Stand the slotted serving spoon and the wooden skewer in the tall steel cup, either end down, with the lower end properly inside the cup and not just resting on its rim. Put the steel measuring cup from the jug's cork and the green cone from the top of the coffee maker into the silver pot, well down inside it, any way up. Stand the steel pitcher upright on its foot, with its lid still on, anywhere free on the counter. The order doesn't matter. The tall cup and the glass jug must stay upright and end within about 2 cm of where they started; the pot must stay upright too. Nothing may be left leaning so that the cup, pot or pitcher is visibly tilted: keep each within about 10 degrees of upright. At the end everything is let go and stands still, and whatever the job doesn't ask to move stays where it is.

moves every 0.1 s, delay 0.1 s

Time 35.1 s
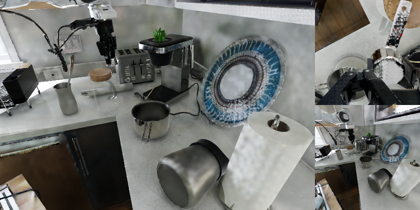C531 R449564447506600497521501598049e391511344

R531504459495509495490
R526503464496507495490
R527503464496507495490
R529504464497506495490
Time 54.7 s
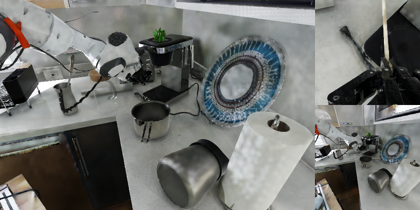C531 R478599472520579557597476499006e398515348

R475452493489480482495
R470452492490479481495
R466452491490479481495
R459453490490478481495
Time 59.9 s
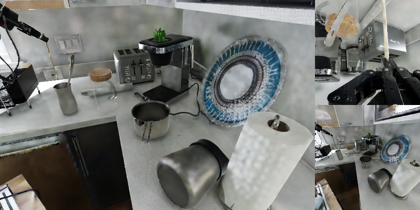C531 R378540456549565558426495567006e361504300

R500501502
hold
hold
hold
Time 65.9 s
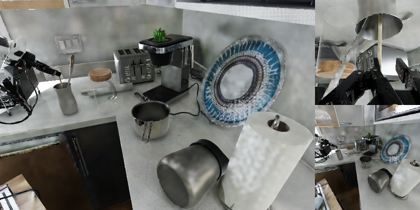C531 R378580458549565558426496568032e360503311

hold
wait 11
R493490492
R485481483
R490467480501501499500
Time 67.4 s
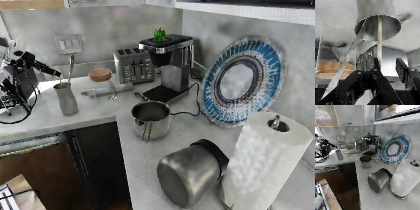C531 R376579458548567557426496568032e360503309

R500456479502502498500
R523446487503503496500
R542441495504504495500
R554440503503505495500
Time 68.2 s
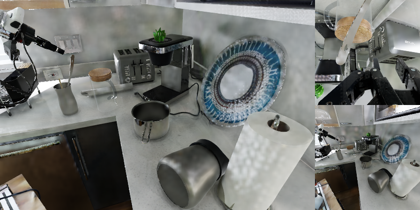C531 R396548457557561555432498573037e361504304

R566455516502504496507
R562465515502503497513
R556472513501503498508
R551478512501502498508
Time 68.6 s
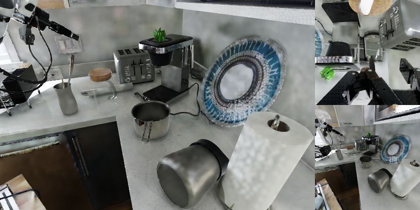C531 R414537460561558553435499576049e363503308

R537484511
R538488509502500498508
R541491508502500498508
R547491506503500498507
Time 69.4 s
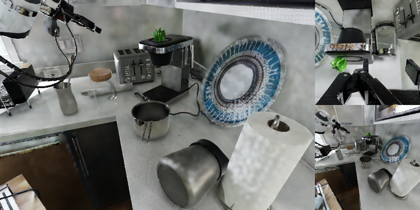C531 R438532462564557551438500578068e368503315

R540497505503499499500
R541497505503499498509
R543496505503499498509
R547496505503499498507
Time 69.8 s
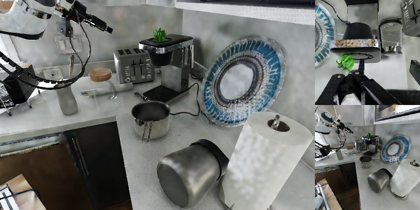C531 R450533462565556551438499579080e371503318

R540496504502499498500
R542496505502499498508
R543496505502499498508
R548495505503499498507
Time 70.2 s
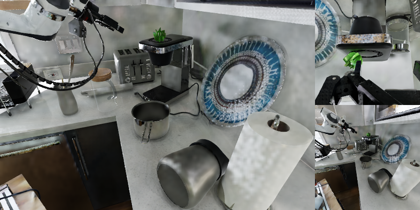C531 R462533462566556551439500579088e375503322

R541495504503498498500
R543496505503499497500
R544496506503499497500
R545496506503499497500
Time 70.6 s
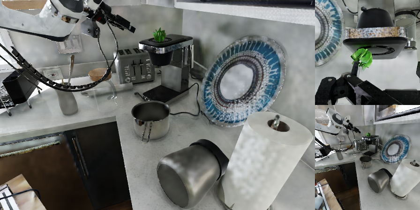C531 R474533463567555551439500580087e379504326

R541496506503499497500
R536498507503499497500
R530499508503499497500
R525499509503499498500
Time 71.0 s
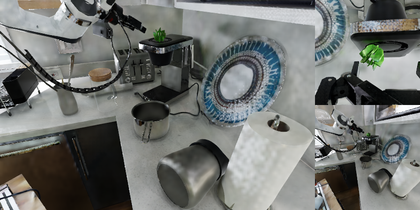C531 R484534464568553551440500580087e384505331

R522499508502499498500
R519498506502499498500
R517497505502498498500
R515496504503498498500
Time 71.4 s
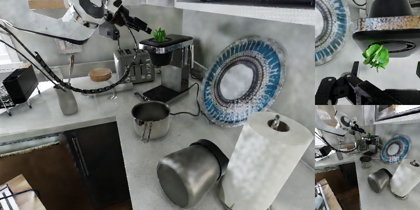C531 R489535466568553551440500580087e386506334

R515496504503499498500
R515497503503499498500
R513497503502499498500
R510496502502499498500
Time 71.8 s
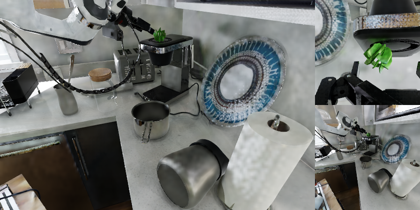C531 R492536467568553551440500580087e388507335

R508496501502499498500
R506495500502498498500
R505495500502498498500
R505495499502499498500
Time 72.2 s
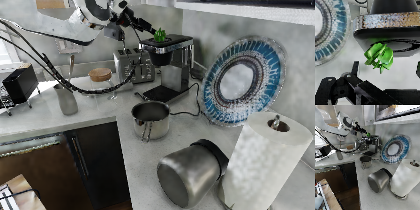C531 R493536467568552551440500580087e389508336

R505496499
R503498499
hold
hold
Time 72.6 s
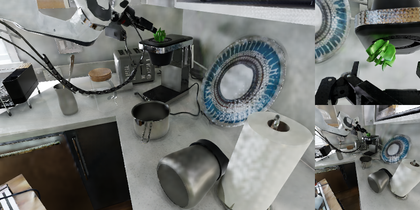C531 R494535467569551552440499580087e389508336

hold
hold
R506506505
R514511510
R520514514
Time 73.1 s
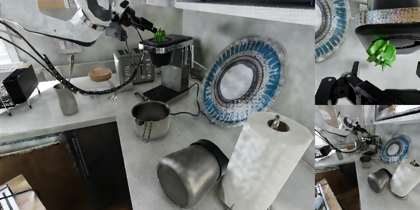C531 R495536467569551552439500580087e390508337

R523514516
R521511515
R515506512
R512503510
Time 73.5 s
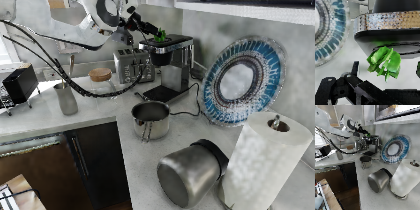C531 R500541471568551552440500580087e394511341

R511501508
R510501507
R510502506
R510503506
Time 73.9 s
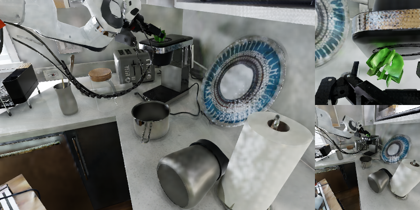C531 R502542473569551552440500580087e396512344

R510503506
R509502506
R506501504
R504500503
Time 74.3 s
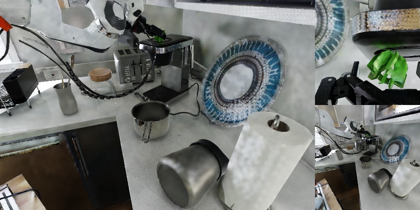C531 R505543474569551552440500580087e397513345

R502499502
R501498501
R501498501
hold
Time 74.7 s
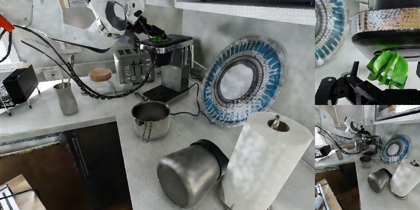C531 R505543475569550552440500580087e398514346

R501499500500500500460
R501500500500500500460
R500501500500500501460
R500501501500500501460
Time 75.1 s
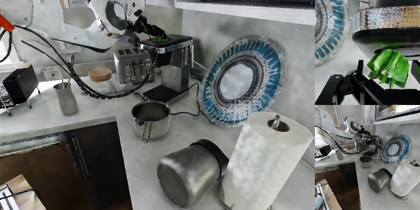C531 R505543474569550552440500580066e398514346

R499500501500500501460
R499500501500500500460
R499500500500500500460
R499500500500500500460
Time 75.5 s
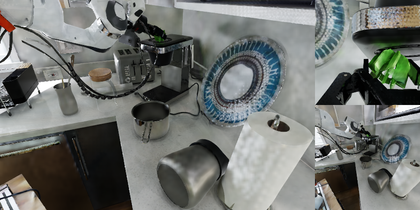C531 R505543475569550552440500580060e398514346

hold
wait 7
R496486499499498501490
R492472497498496501490
R486465489493489503490
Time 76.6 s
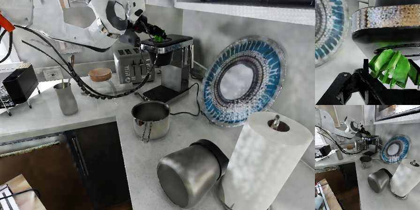C531 R505541475568550554438500579060e397513345

R480465480488484505490
R476481467486483505490
R473495457485484505490
R472509454486487504490
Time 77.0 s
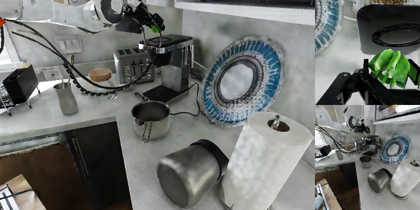C531 R502532470557559558427503568060e395511341

R472523453486488504490
R472531452487489504490
R473535451487489505490
R477529459490491504490
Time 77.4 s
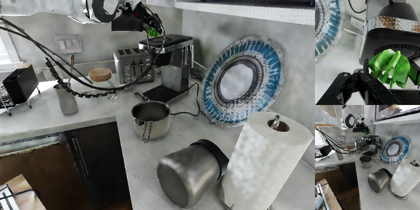C531 R497538460547567557419507558060e390508334

R480531461491491503490
R482534463491490503490
R484540461490489504490
R487533466492491503490
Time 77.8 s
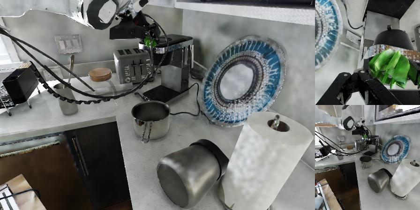C531 R494548451539573556413509549060e387506330

R488533467493490503490
R488535468493489503490
R488540467492487504490
R489532472494490503490
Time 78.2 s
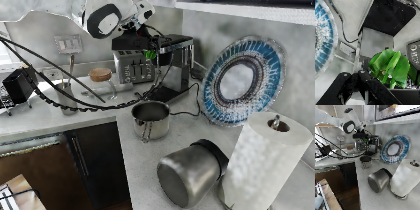C531 R494558444531577555408508539060e386505329

R490533472494489503490
R489535473494487503490
R489540472494485503490
R491532476495488503490
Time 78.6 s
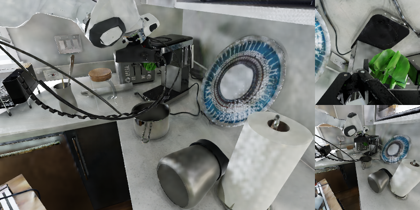C531 R493569438522581555404507527060e387505328

R492534477495488503490
R492537479495487503490
R493543479494486503490
R495536483495488503490
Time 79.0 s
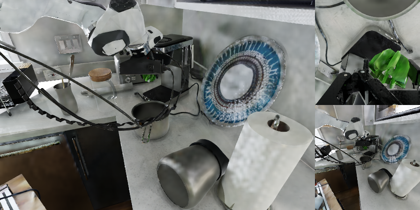C531 R491580433513584553401506515060e389506328

R496538485495488503490
R496540487495487504490
R495542487494487504490
R497545489494487504490
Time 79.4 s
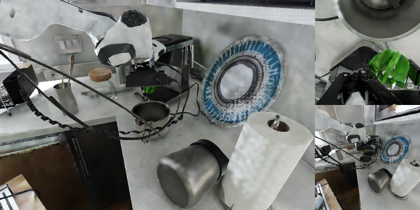C531 R490592429504587549400503502060e393507330

R497547492494487504490
R498535495495490503490
R500534497497494502490
R501534499499497502490
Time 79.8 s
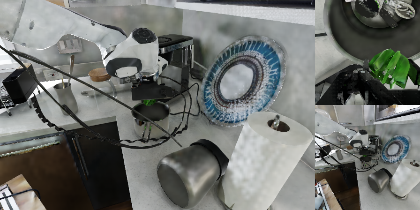C531 R489605427497589545400501492060e398509333

R501535499
R503534499
R502531499
R501521499
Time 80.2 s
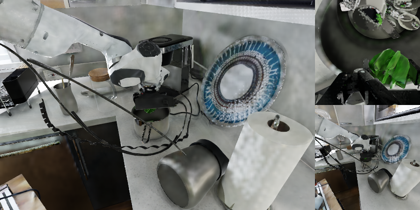C531 R490616427495589544400499491060e401512336

R500516499
R499512500
R498511500
R497511500
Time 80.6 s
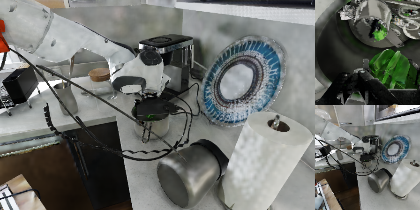C531 R491620427495590544400499491060e404513337

R497511500
R497511500
R497510500
R498509500
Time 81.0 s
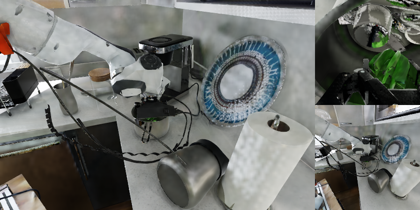C531 R490624427495590544400499491060e405514338

R498506500
R498503500
R497501501
R497500501
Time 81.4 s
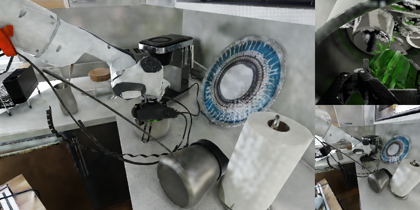C531 R490625427495590544400499491060e405514339

R497500500
R498499498
R499499498
R499498498
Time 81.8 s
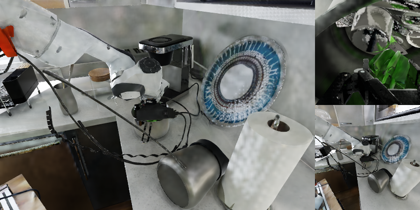C531 R490626427495589545400499491060e405514338

R499498499
R499498499
R498498499
R499498499
R499498499
R499498500
